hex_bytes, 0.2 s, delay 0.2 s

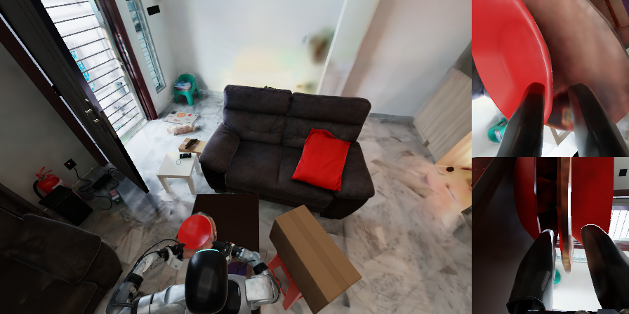R -129 992 357, -92 12 37, -11 -99 5, 22. L -282 962 329, 46 70 55, -42 71 -57, 20. Camera 1808, -1 71 70, 100 2 0

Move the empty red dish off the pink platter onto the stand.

8048007FD800800800B6C7F48018057EE7D5829FFF
